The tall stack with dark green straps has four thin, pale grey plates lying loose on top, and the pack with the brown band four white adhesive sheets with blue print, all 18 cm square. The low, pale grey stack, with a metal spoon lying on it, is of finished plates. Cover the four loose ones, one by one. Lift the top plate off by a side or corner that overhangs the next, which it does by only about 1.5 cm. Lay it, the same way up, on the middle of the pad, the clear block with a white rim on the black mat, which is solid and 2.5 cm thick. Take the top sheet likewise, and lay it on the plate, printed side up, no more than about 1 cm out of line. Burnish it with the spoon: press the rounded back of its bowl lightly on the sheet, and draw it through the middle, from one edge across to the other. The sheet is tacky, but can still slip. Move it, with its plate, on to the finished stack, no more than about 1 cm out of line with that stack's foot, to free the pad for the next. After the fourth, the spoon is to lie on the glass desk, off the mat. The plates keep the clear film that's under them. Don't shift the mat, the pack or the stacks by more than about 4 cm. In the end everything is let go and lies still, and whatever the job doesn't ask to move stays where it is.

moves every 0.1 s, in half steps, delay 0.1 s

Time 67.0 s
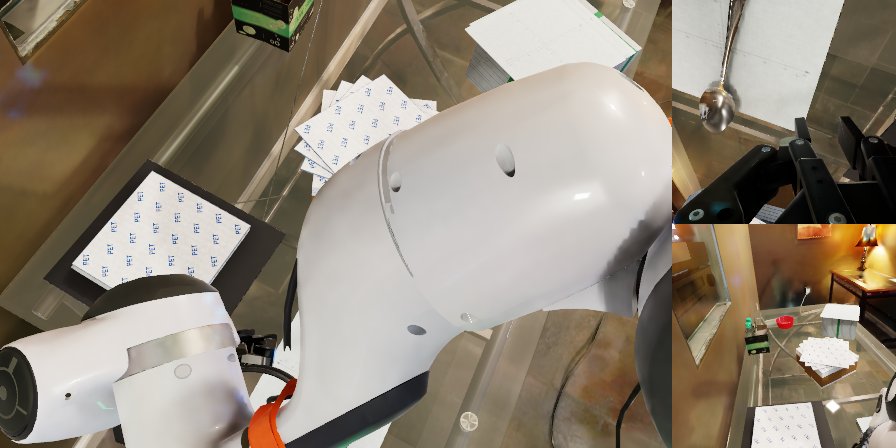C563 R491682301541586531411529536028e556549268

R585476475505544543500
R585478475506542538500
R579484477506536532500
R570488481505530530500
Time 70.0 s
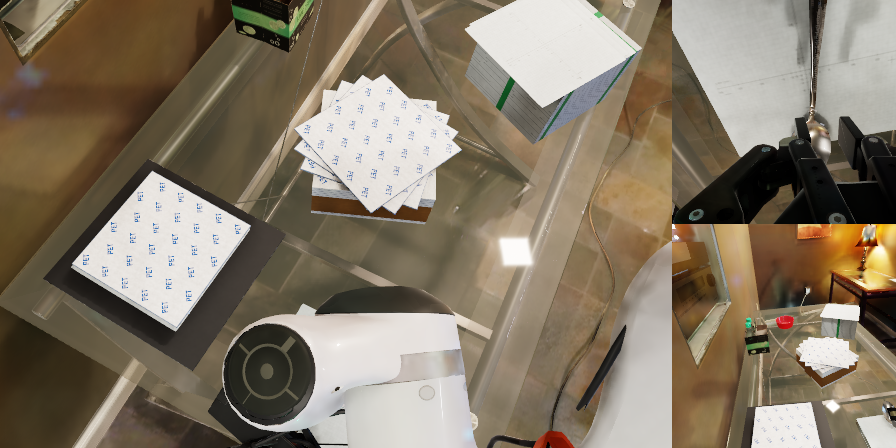C563 R513682294519595524422500563028e586543249

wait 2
R502514499
R502528499
R499532498500498500500
R496532500
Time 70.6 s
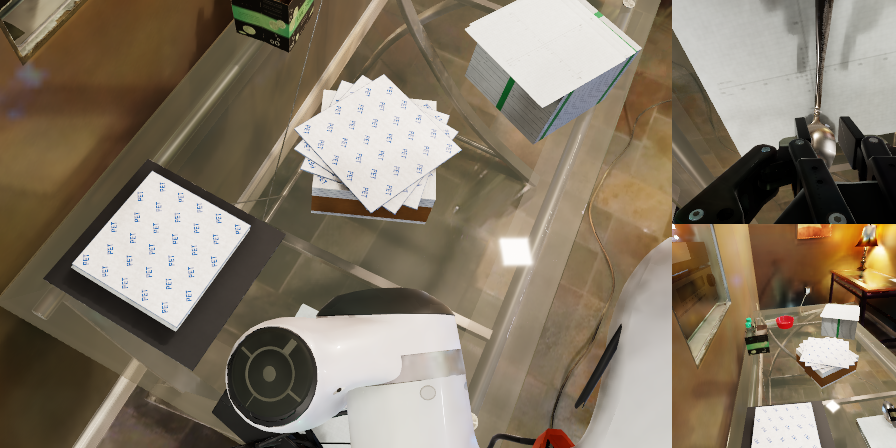C563 R514685294520595524423501563028e585544251

R492526501
R492524503
R493522505
R493520505
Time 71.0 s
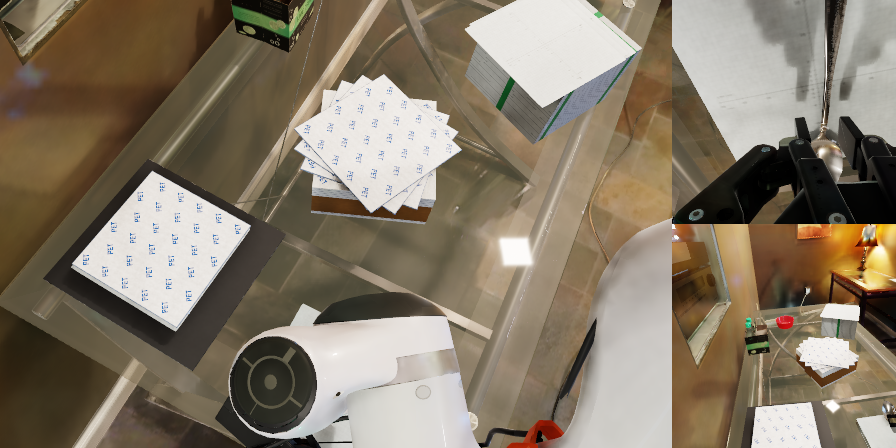C563 R514689294520595523422501563028e584545255

R493518505
R492514503
R492510503
R492506503
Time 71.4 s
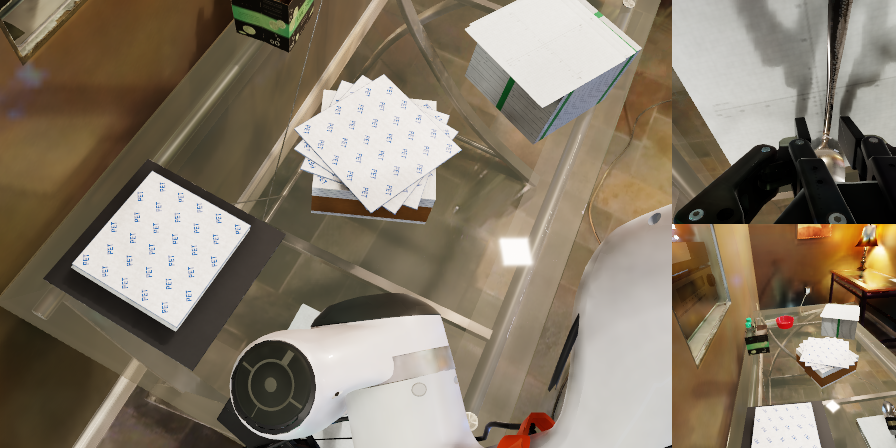C563 R514692294521595524422501563028e582546257

R492504503
R492502501
R492500501
R492500501
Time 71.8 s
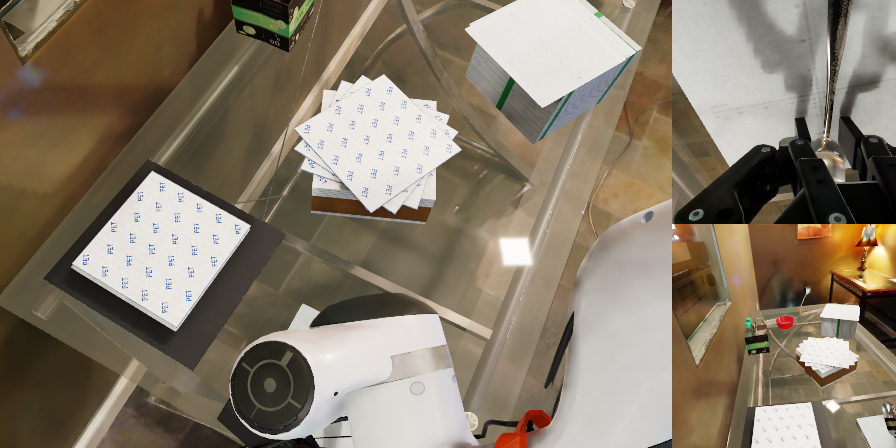C563 R514692294521595524422501563028e582546258

R492500501
R496500501
hold
hold
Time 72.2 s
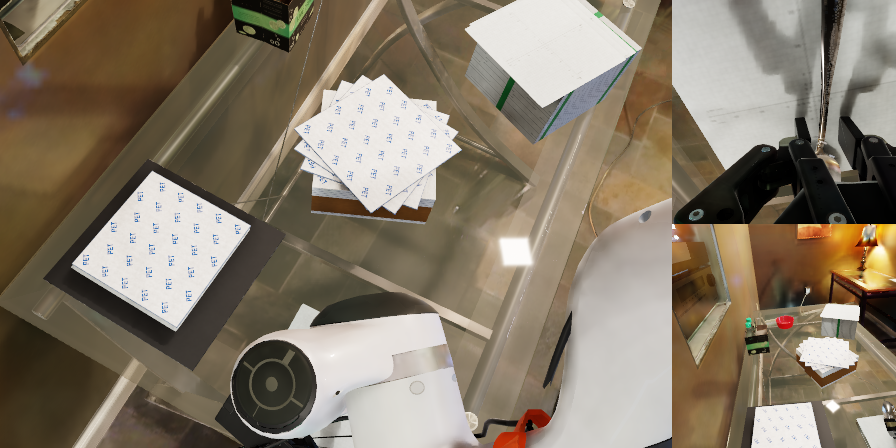C563 R513692294519595524422500563028e581546258

hold
hold
hold
hold
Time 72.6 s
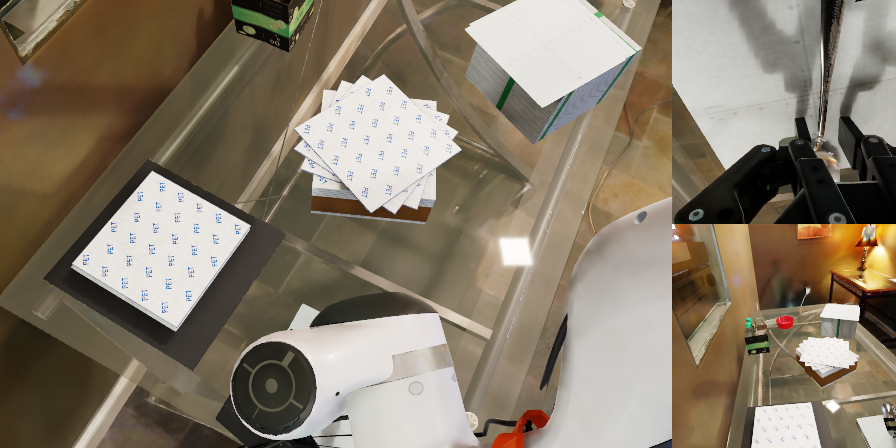C563 R513692295519595524422500562028e580545257

hold
hold
R499500496500500500471
R499500496500500500471
R499500496500500500474
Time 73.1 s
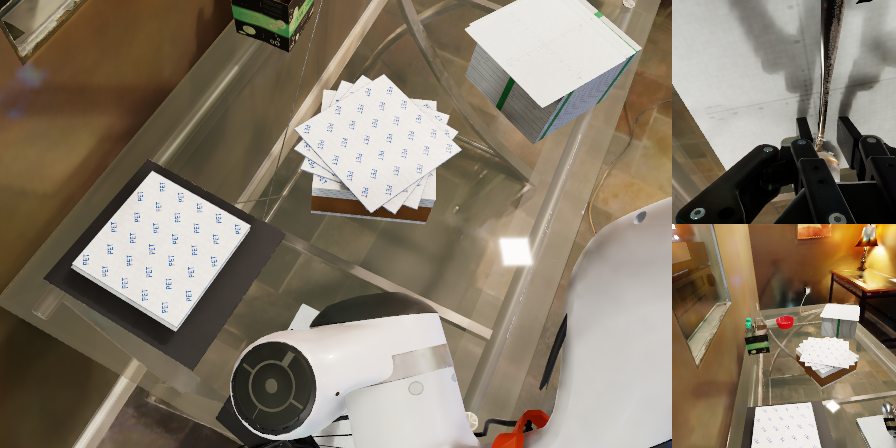C563 R513692295519595524422500562021e580545257

R499500496499500498483
R499500496499500498493
R501500497499500498494
R501500497499500498494
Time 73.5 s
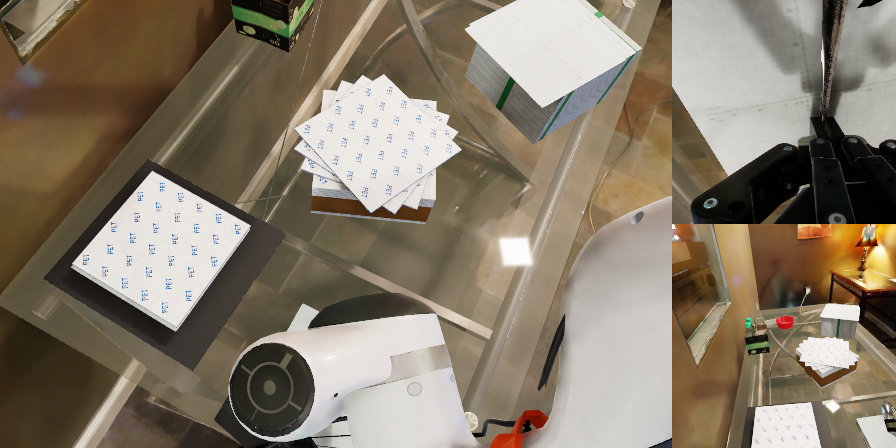C563 R513692294519595525422500562005e579545257

R504500499499500498494
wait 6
R501488502
R497476503
R475456520499498503494
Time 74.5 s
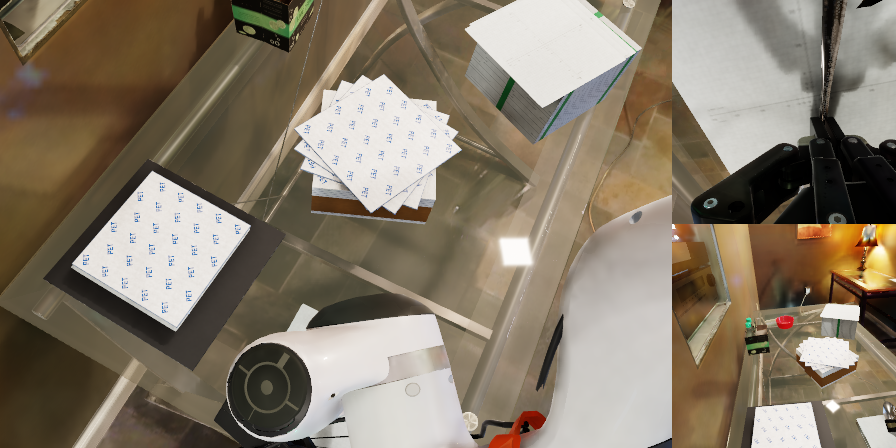C563 R513691294521595524423501563005e579545257

R458440537496496506494
R429434567491492510494
R403434589485490512494
R383438603479488518494
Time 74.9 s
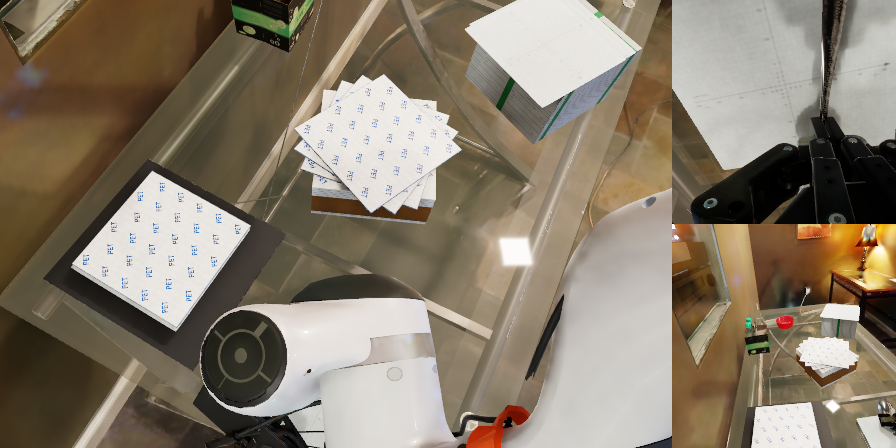C563 R507685298519596521422502563005e579544256

R367446607474486522494
R362458606469486524494
R364466604467486525494
R364478604465484526494
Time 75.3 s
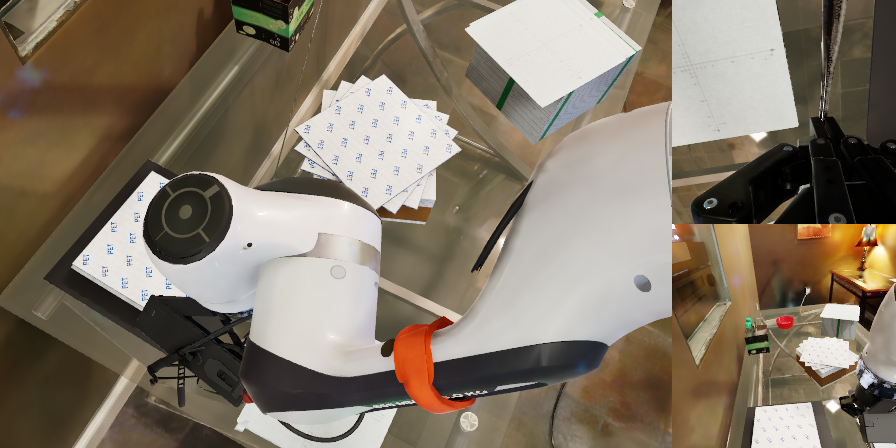C563 R489675312511599512419501559005e576550265

R362488605463484527494
R366504605466486523494
R370518604468488523494
R385536594475490518494
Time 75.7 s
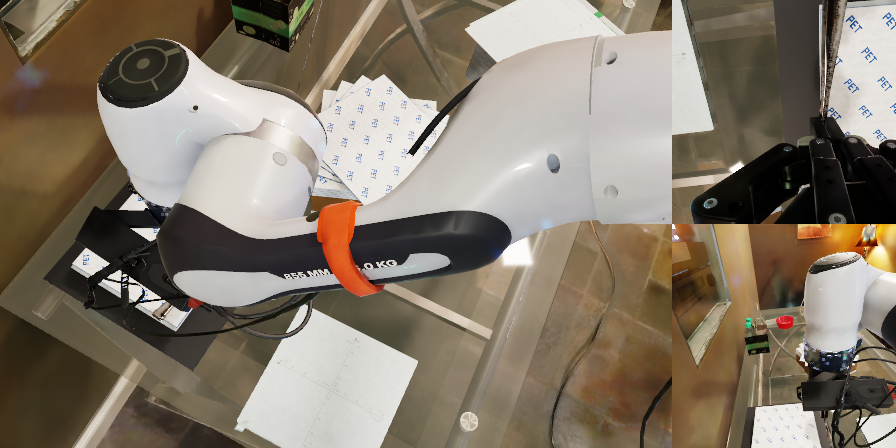C563 R467671328499600496415501553005e569564280

R401548584480492514494
R427558568484496508494
R450562555489498506494
R473554542492498503494
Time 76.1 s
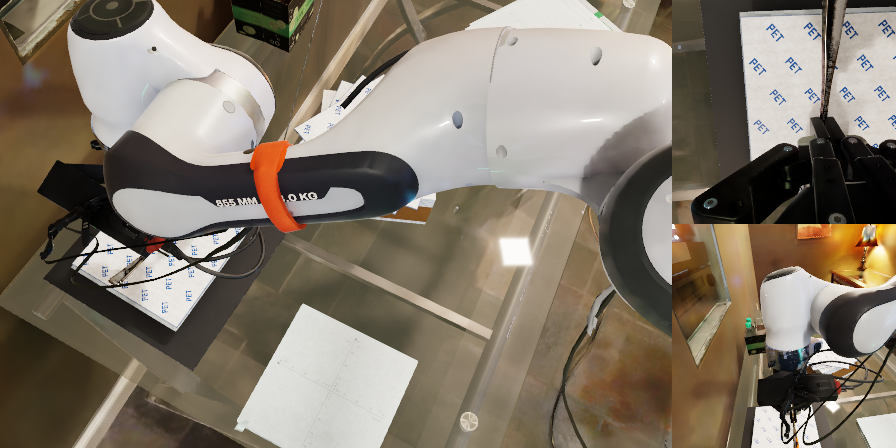C563 R455676335494599489414500551005e561575289

R491544533
R502528529
R507518525
R509512524
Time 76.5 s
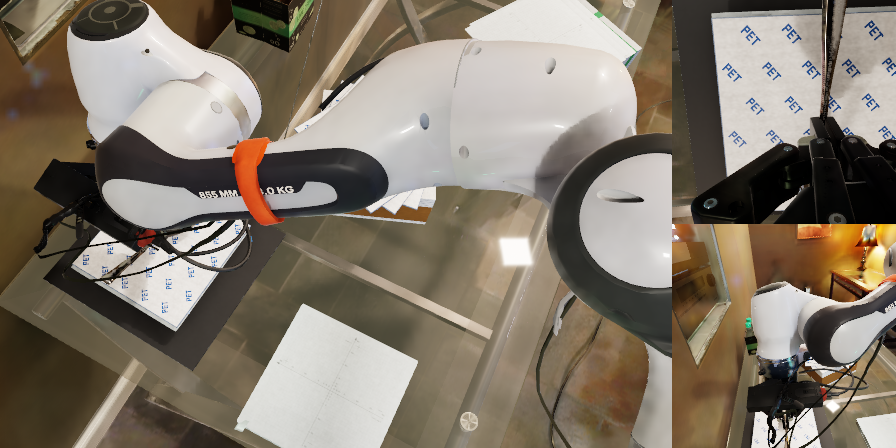C563 R451681337493599486414501551005e557580292

R508510523
R508512523
R510512522
R507512519
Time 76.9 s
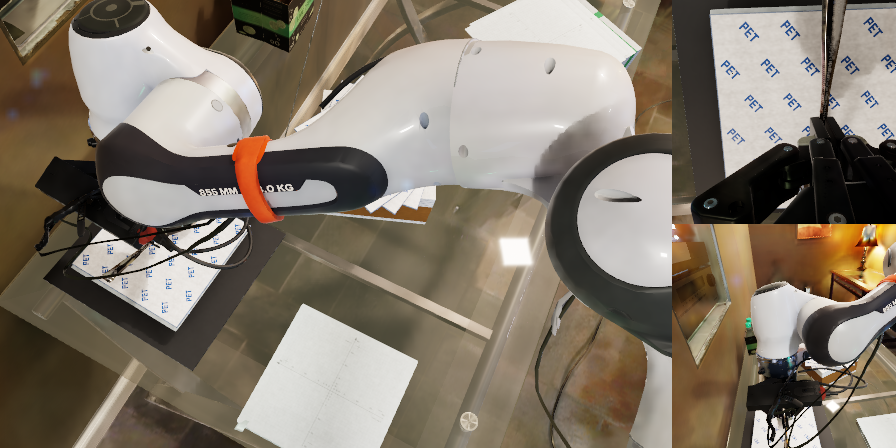C563 R452682339493599486414501550005e557581292

R505510513
R501506508
R501506504
R501504502
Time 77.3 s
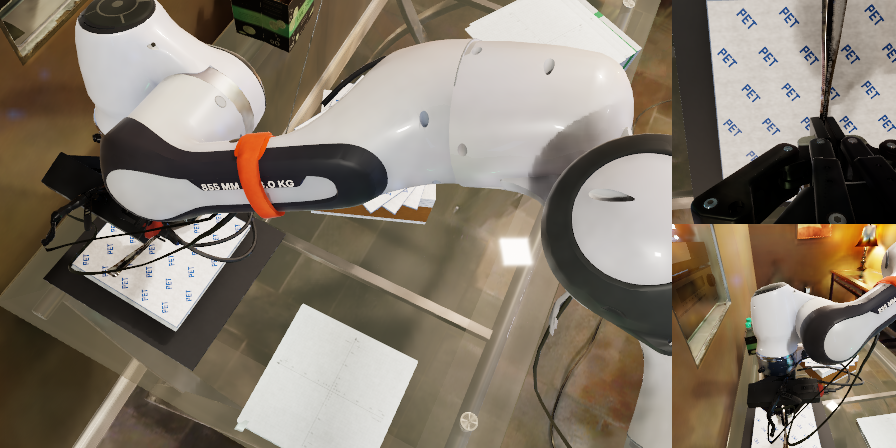C563 R452682340493599486413501550005e556582292

R500504500
R502504499
R502504499
R503508501
R504512505
R499514498497500503494
R497514492495500504494
R487516477491500505494
R480516463488500509494
R469516445486500509494
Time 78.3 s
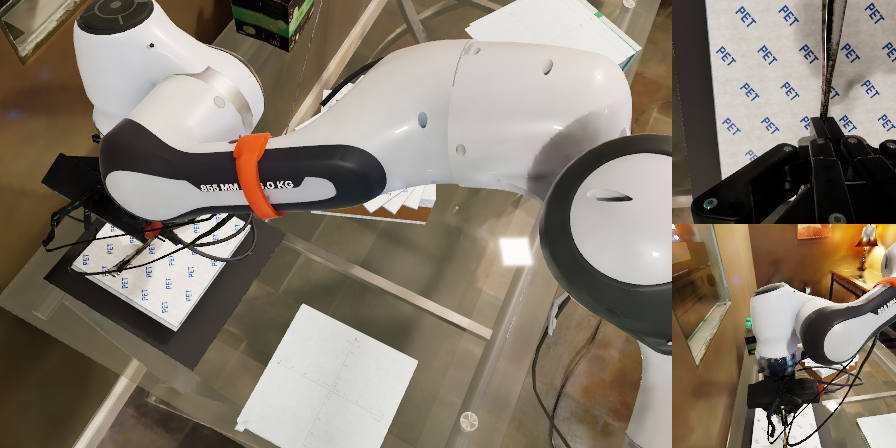C563 R452682340493599487413501550005e556582292

R460516427483500511494
R450514412480500514494
R445512399476502515494
R445510397476504515494
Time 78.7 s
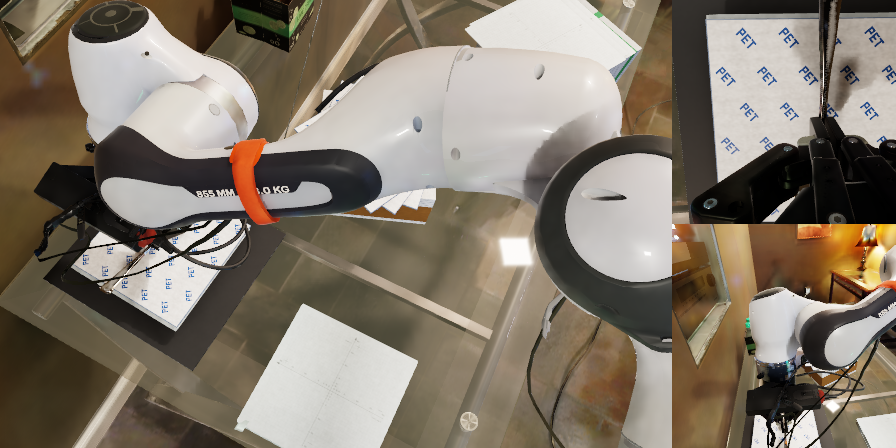C563 R448684334491598482412501548006e556584293

R446504401476506515494
R447498404476506515494
R448496406476508515494
R452494411476508515494
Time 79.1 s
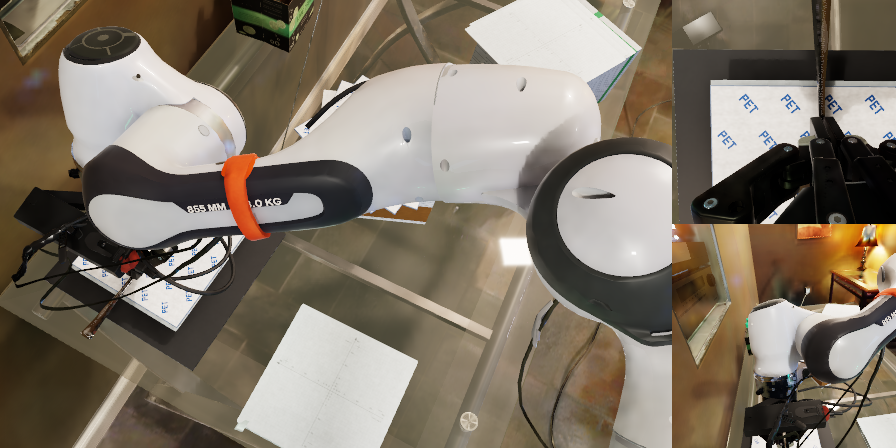C563 R442686323487595473412501547005e555588294

R453494415476508515494
R458494422476508515494
R462494427476508515494
R469492439477508513494
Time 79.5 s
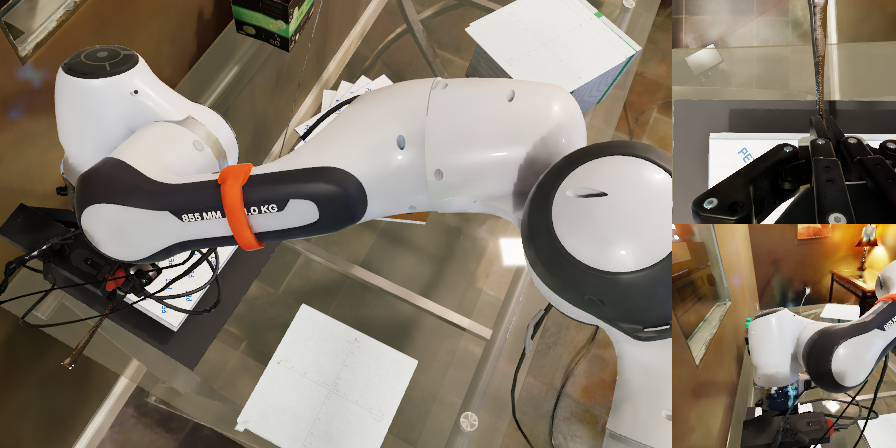C563 R438687316483592466412501547003e556591295

R474486454478508515500
R481478473485508512500
R486472484489508510500
R500500500500500500500
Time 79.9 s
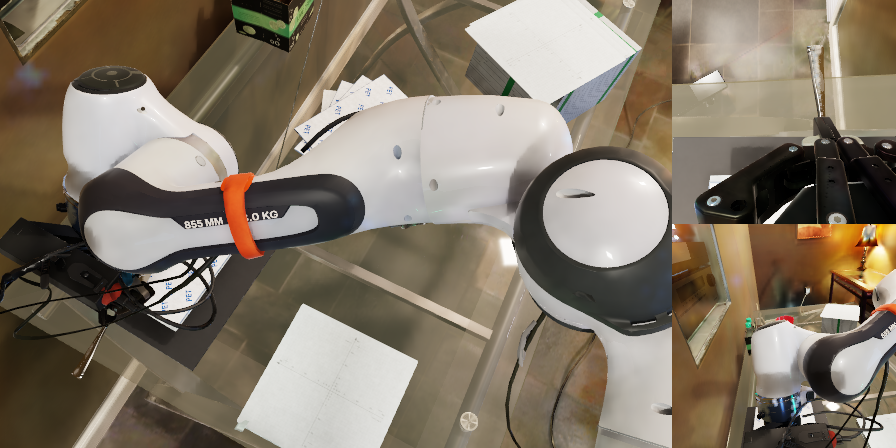C563 R435690309480589458412502548000e556595296

R500500500
hold
R496492501
R497488503
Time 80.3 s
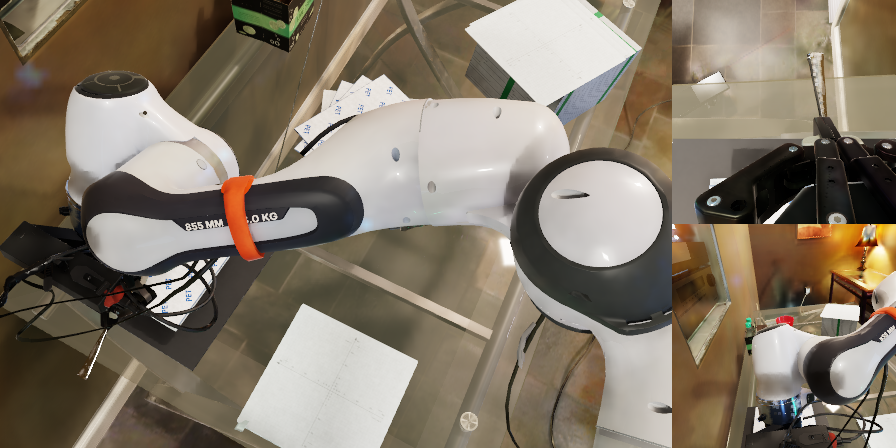C563 R436691309480589458412503547000e556596296

R497488503e504498499
R499488503
R499488503
R498490501
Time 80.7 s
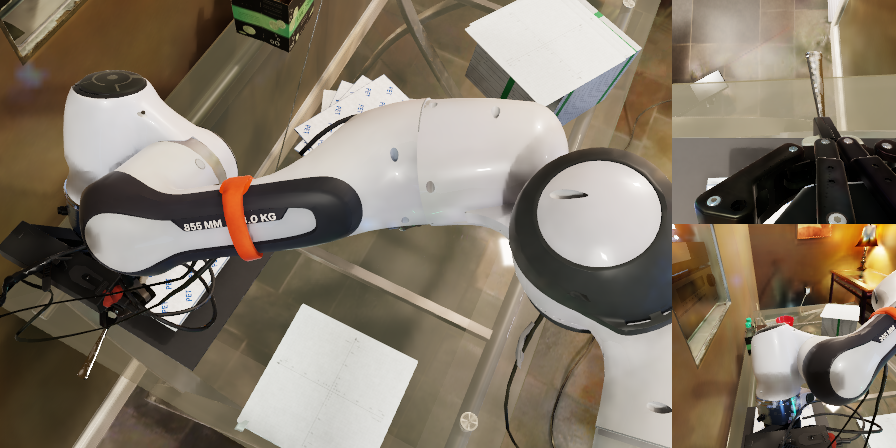C563 R435691309480589459412502547000e555596296

R500492500
R502494499
R504498499
R506498498
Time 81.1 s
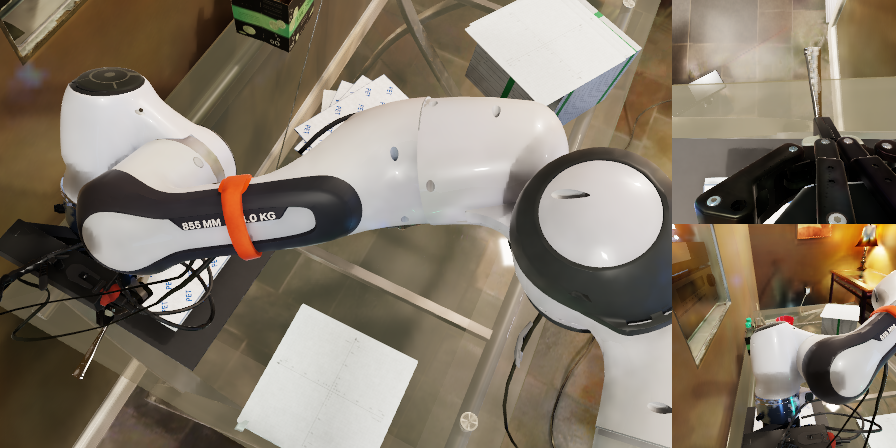C563 R434690310480589459412501547000e555595296

R506500498
R506498498
R505498496
R502500495
R502500495
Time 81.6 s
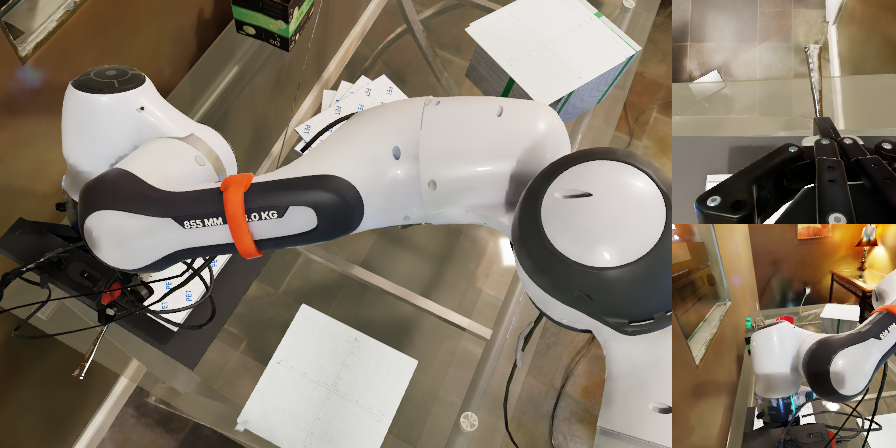C563 R435689310480589459412502547000e556595296

R500500496
hold
hold
hold
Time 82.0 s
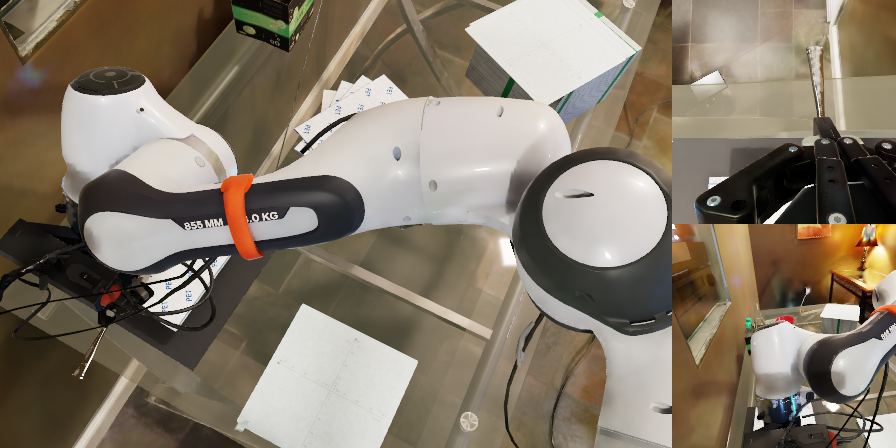C563 R435689309480589459412502548000e556595296

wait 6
R500498500
R500494500
R501492502
R501488502
R503486501
R503484501
R504484500
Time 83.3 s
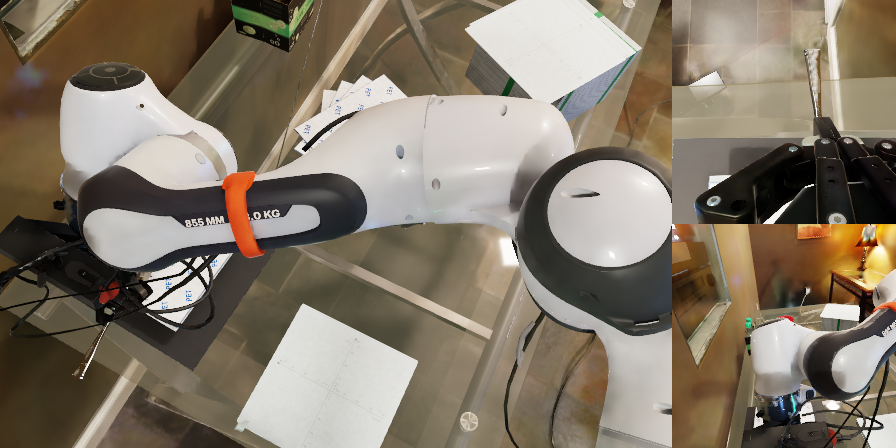C563 R435688310479589459412501548000e556595296

R504484500
R505484502507500495500
R506486504514500491500
R507488508528498483514
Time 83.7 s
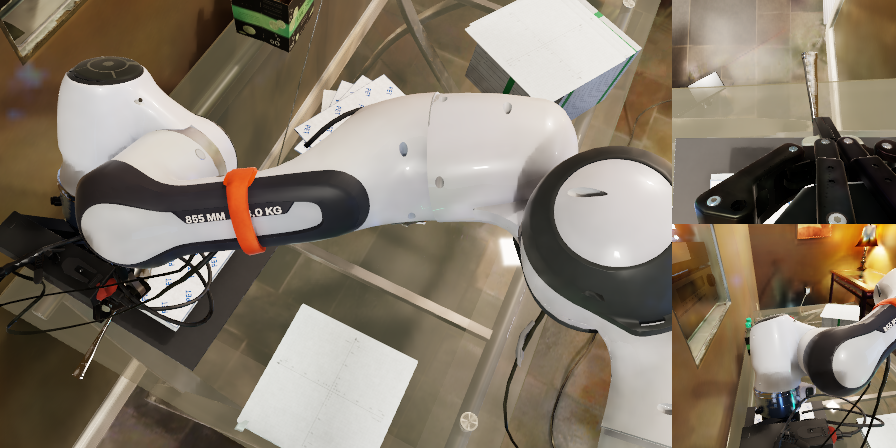C563 R435686310479589460412501548000e556594296

R509488512541496478508
R506488517552494474518
R503488520558494472509
R503490525562494471516
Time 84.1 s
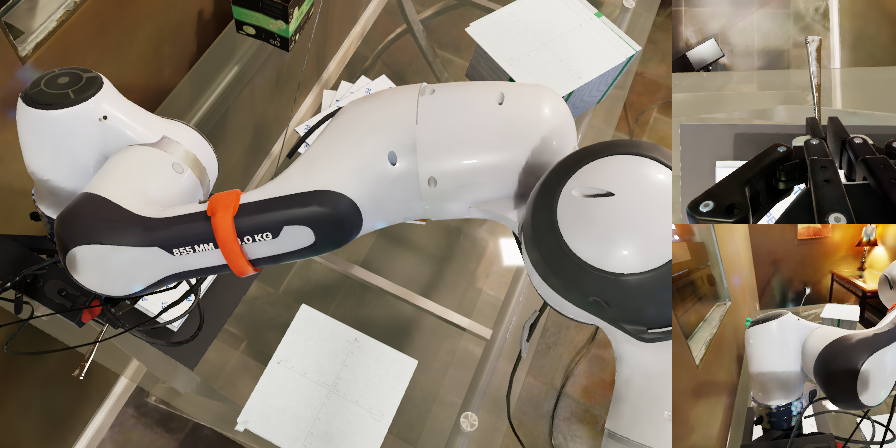C563 R435685311490597478411501546019e552586294

R507494530564494470508
R507494531560494473507
R507492531557496475500
R509490529544496481500
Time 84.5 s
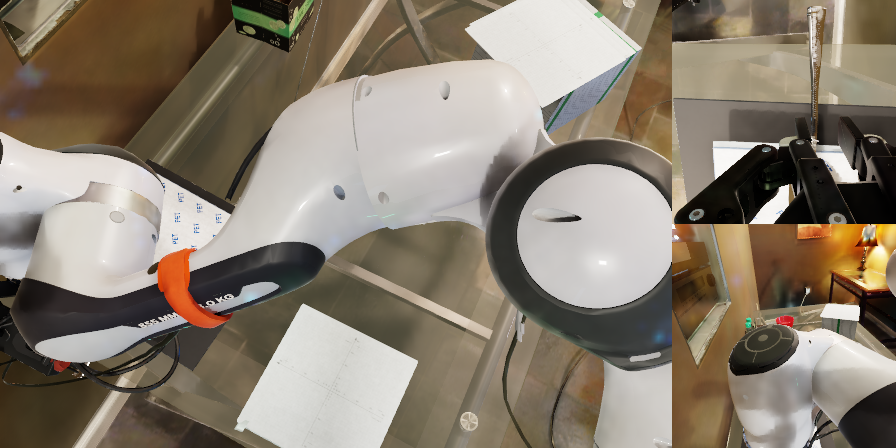C563 R435685312502600503410501543028e545577290

R508490527535498485500
R509490524524498489500
R510490520514500493500
R508492516509500495500
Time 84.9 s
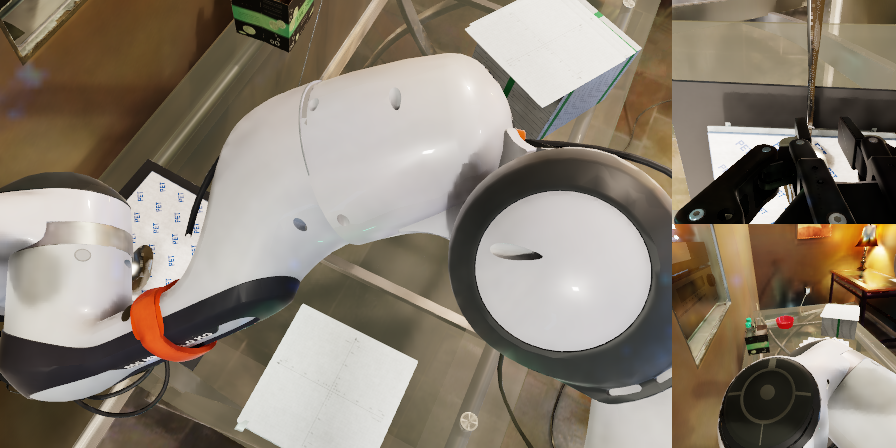C563 R436684314508598518410500543028e539571286

R505494513507500495500
R503496509507498495500
R503496508505498496500
R500496506
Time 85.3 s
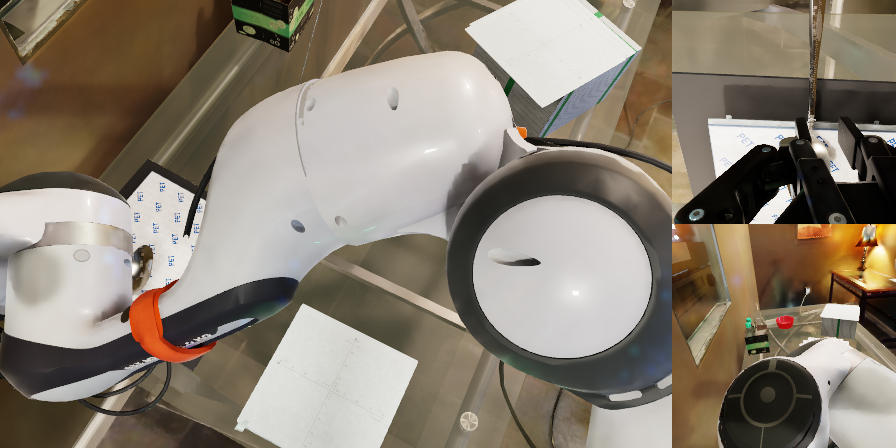C563 R437684315509598520410500543028e538570286

R497494503
R496496501
hold
hold
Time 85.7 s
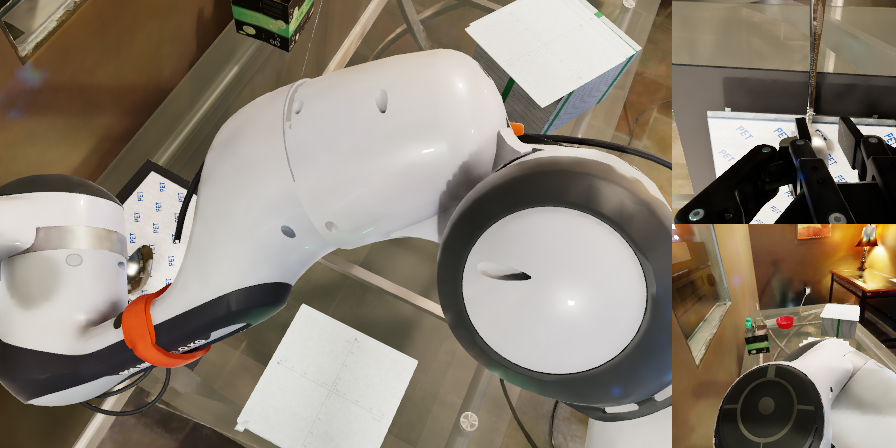C563 R437683316510597522409500542028e537569285

R499504498
R499504496
R497502497
R495502498
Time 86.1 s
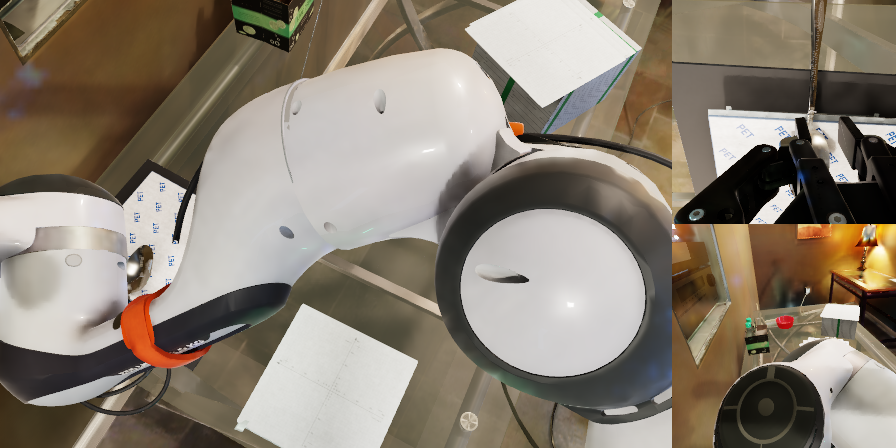C563 R437683316511597522409501542028e537569284

R495502498
R495502498
R497502499
hold
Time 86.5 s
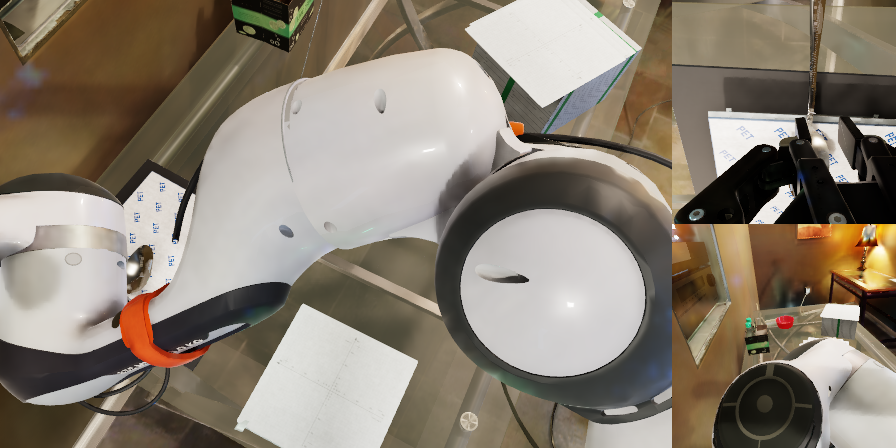C563 R437683316510597521409500542028e537569284

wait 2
R500514496502502499500
R502526493504506499500
R502526493504506499500
R499530492506506500500
R498530494506506500500
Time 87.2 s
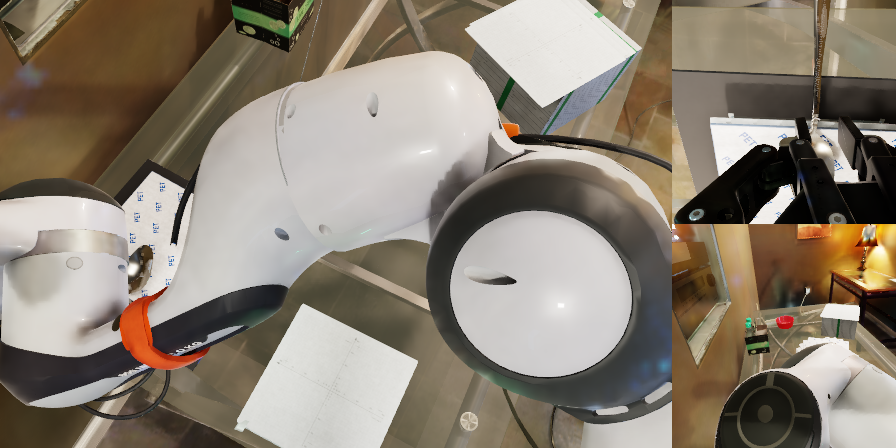C563 R437686315512597521410501544028e536569284

R499530496508506499500
R497524499506504500500
R496522500507502502500
R494520502505502502500
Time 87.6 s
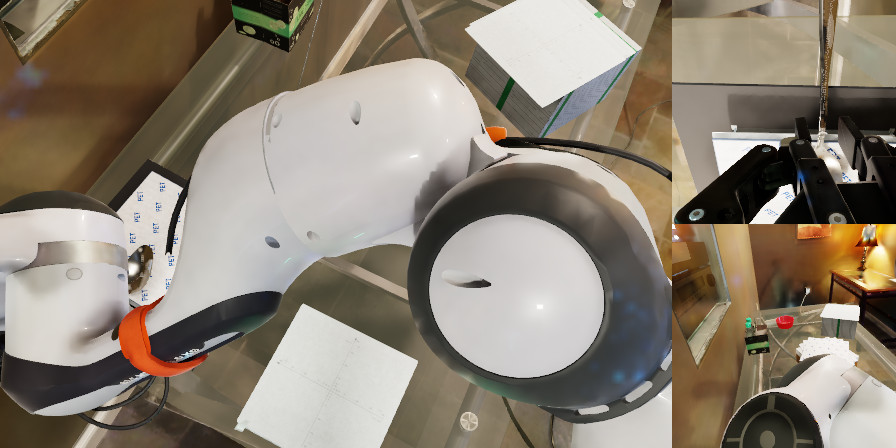C563 R438689314513597522411502546028e534570285

R494520502
R494520502
R494520502
R494518502
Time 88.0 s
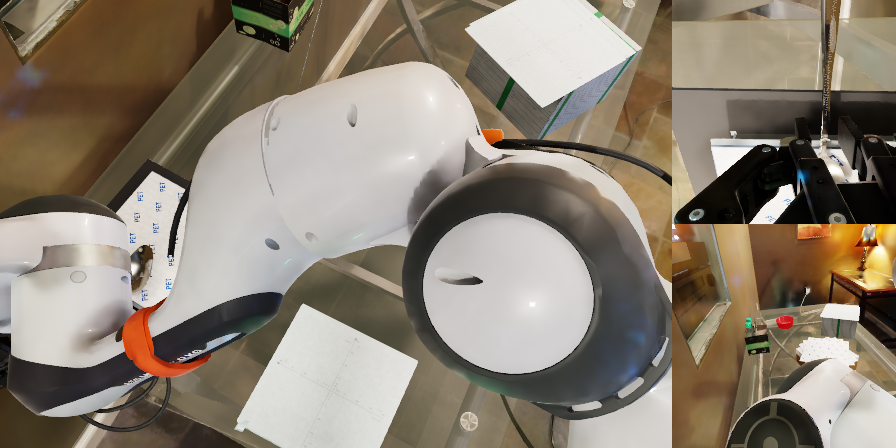C563 R438691314513597522411502546028e534571285

R492514503
R492510503
R492508503
R492508503
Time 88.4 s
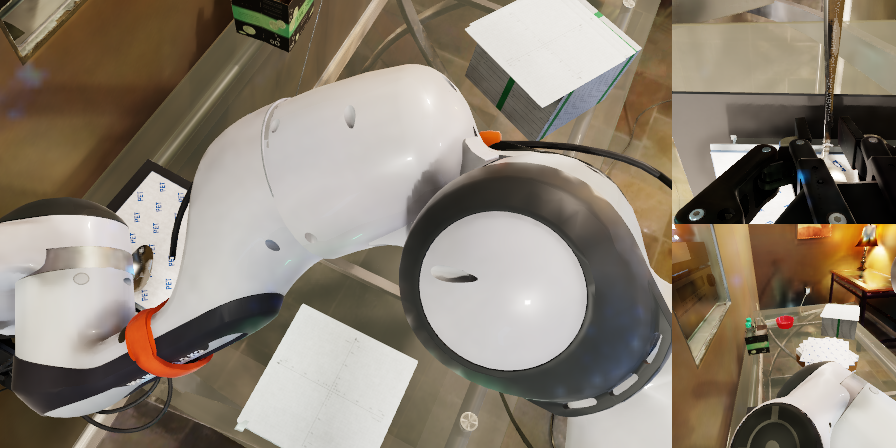C563 R438692314513597522411502546028e534572285

R492508503
R494508502
R496506501
hold
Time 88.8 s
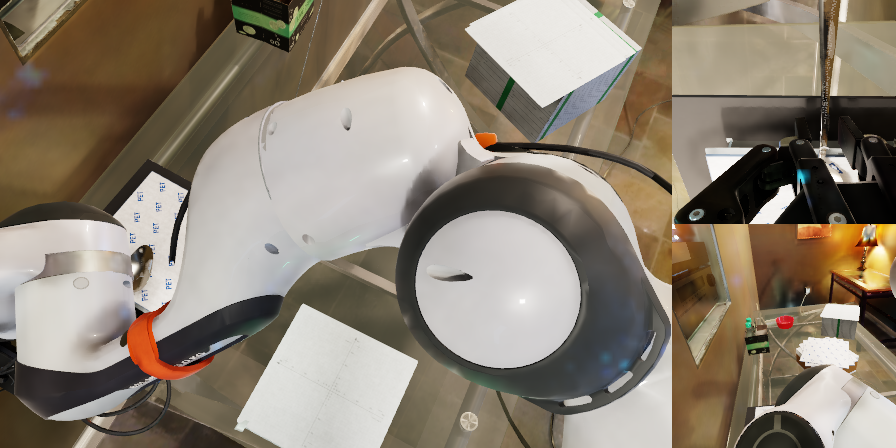C563 R437693314512596524411500546028e534572286

hold
hold
hold
hold
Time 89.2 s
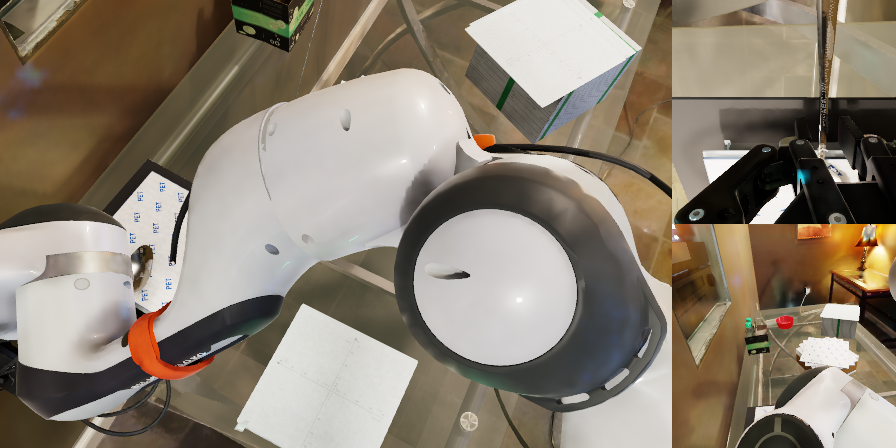C563 R437693314512596524411500547028e534573286

hold
hold
R500498500500500500472
R500498500500500500472
R500498500500500500474
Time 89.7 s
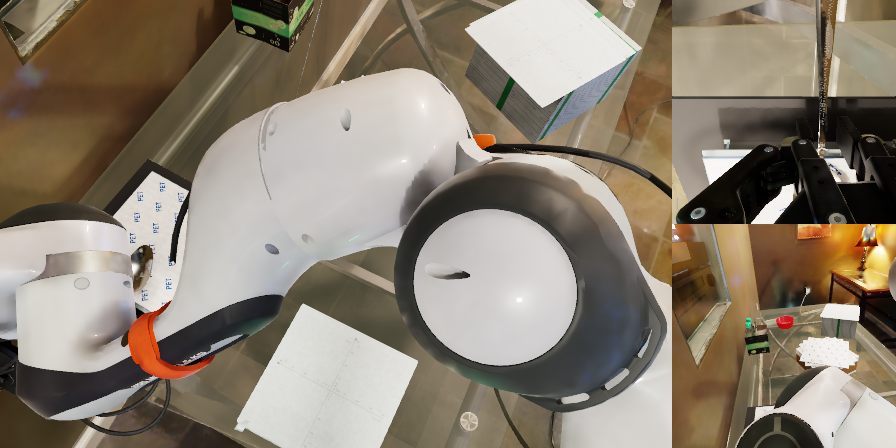C563 R437693315512596524412500547016e534573286

R500498500500500500484
R500498500500500500493
R500498500500500500494
R500498500500500500494
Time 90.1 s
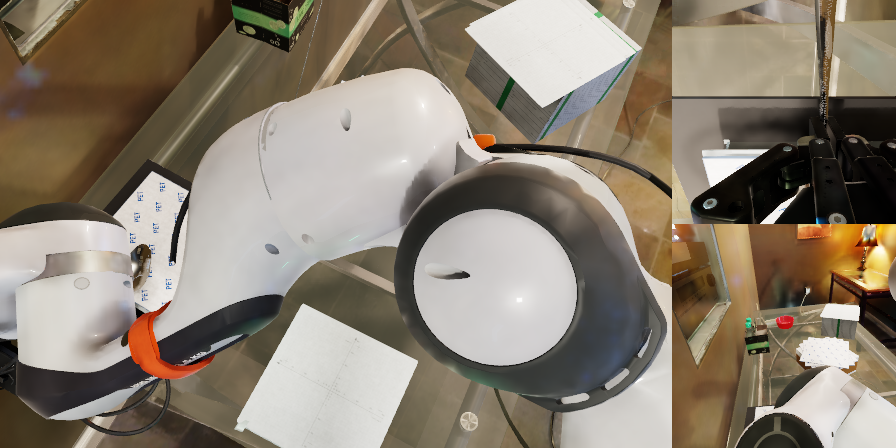C563 R437693315512596524412500547006e534573286

R500498500
R500498500
R500498500
R502498499
R501486497
R501474497
R501460497496500501494
R506450498491500503494
R519452512481500507494
R531456527476500509494
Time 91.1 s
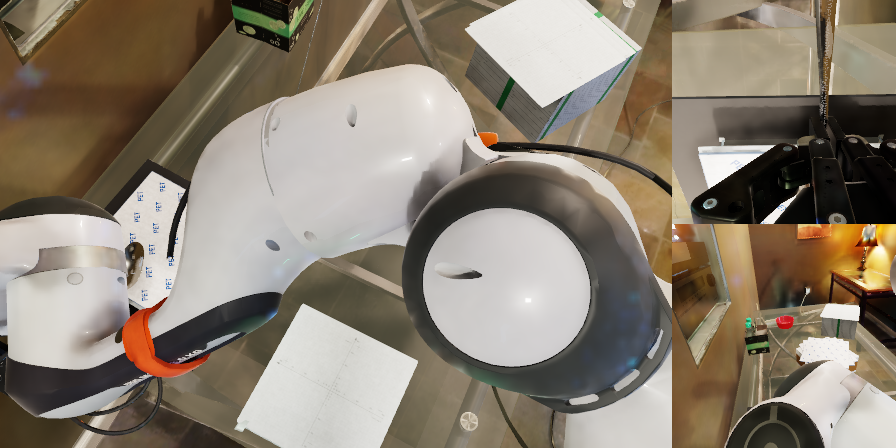C563 R435688314509597521412498548006e536572286

R542462544461500516494
R545466552450498525494
R540472556442498532494
R533476554435500539494
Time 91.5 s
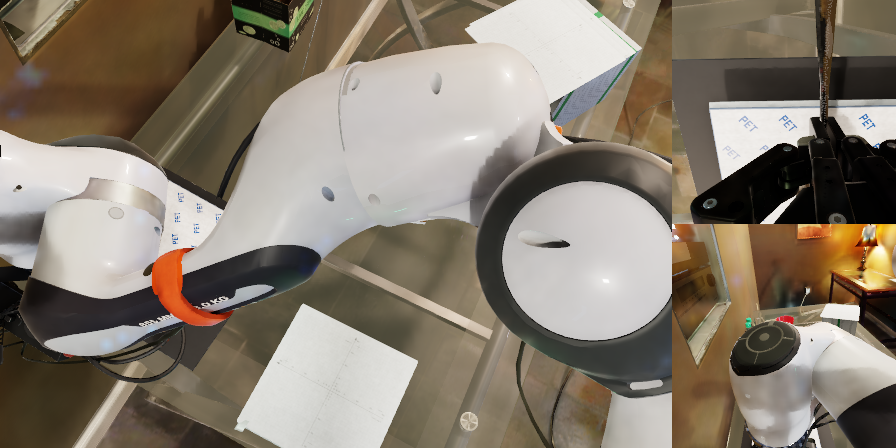C563 R441683322504600506413501549006e545573288

R524482549435500539494
R518486542437500538494
R515490539446498533494
R514492538453496528494
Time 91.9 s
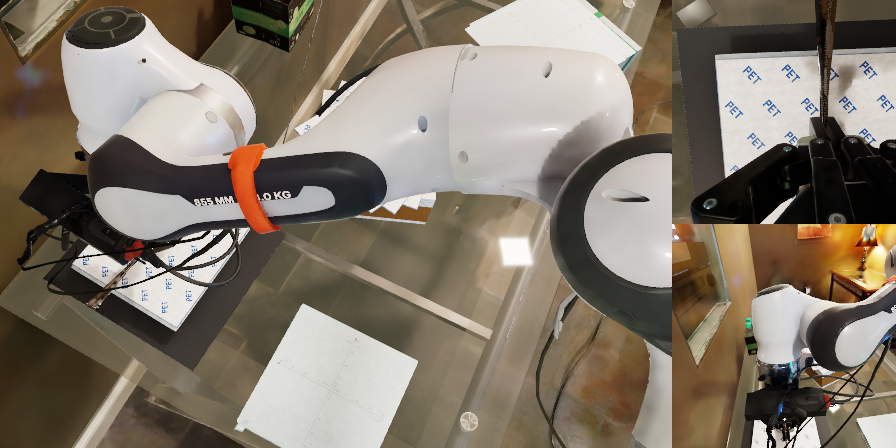C563 R448681333485596476414500552006e558583292

R509502531465496521494
R510510526474496516494
R504514511483496511494
R501512502486494507494
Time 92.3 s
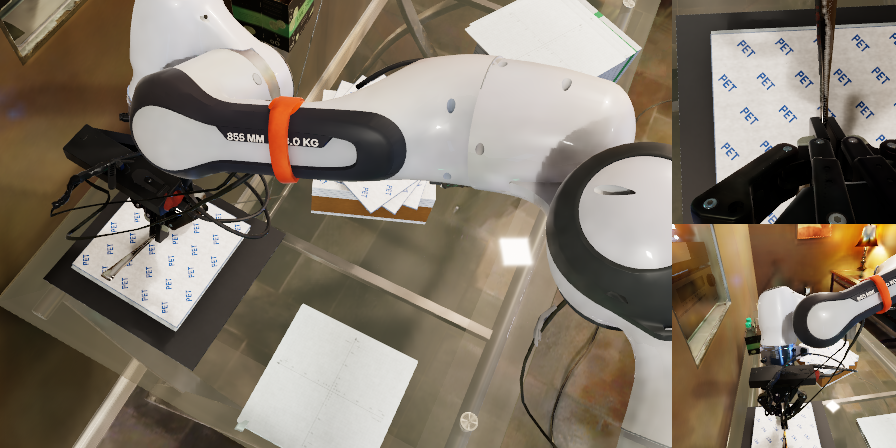C563 R450683338478591466415499552006e560591295

R498504494489494506494
R499500492492494503494
R499500492492494503494
R498500490492494503494
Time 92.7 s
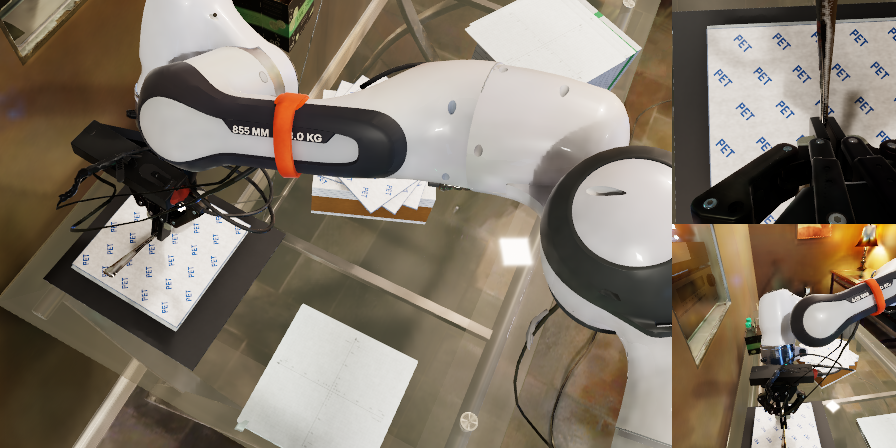C563 R450684339477590464415499552006e560594295

R501500491492496503494
R501500491492496503494
R501502491492496503494
R501502491494496502494
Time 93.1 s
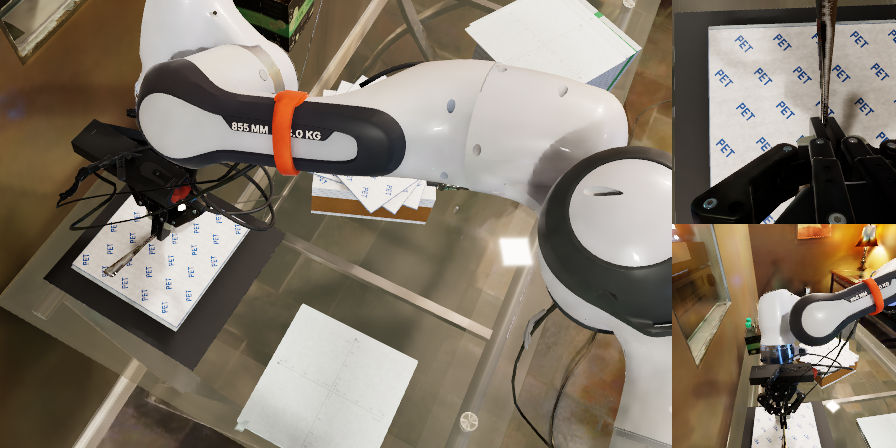C563 R450684339477590462414499551006e560595295

R499502492
R499504492
R498504494
R499504496
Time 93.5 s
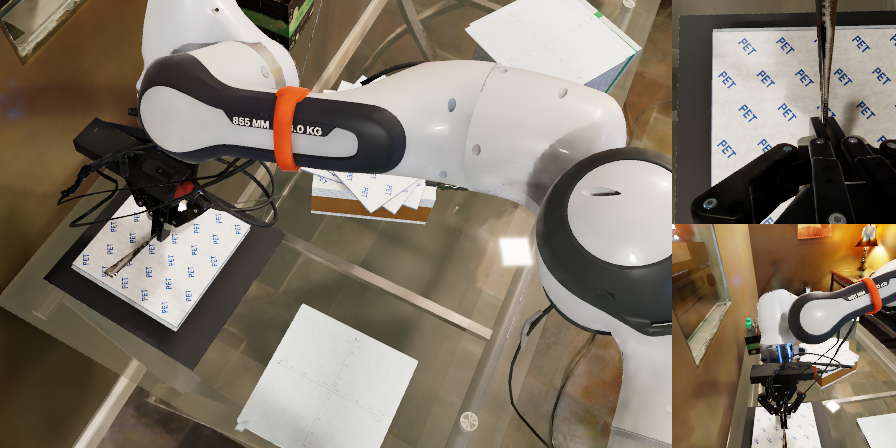C563 R450683338477589460413499550006e560595296

R500504496
R501504497
R501504497
R501504497
R501504497
R501504497
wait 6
R501502497
hold
R498502494
R497502491
R490500480
R485500471
R478500457
R472500448
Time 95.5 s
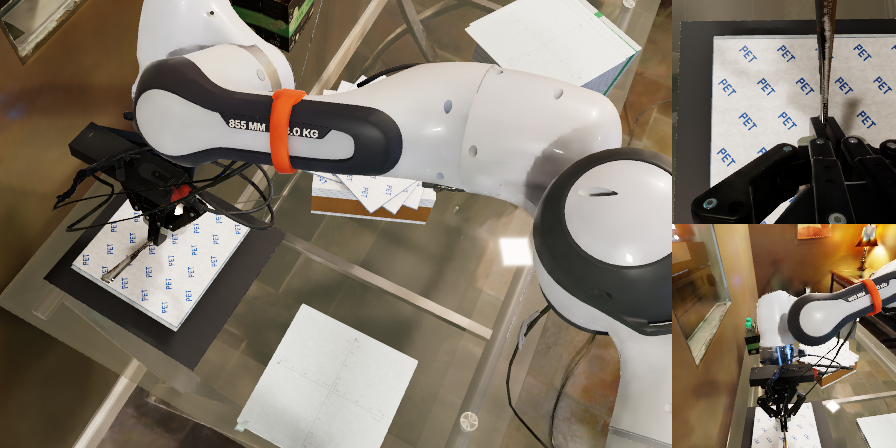C563 R449683336477588459412500548006e559596296

R468502443502506499494
R466504442504508499494
R466506442504508499494
R468506442506508498494
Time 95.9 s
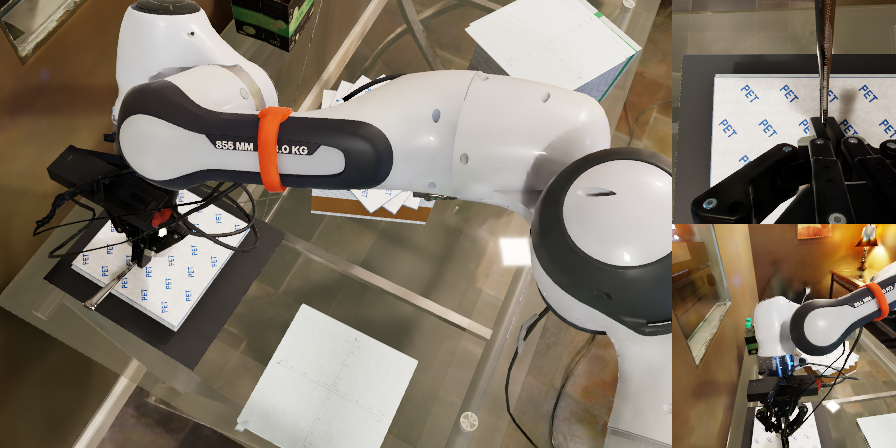C563 R444684326478587457412501547006e559595296

R468502443506508500494
R468498443508506499494
R470498447509506497494
R473498455509506497494
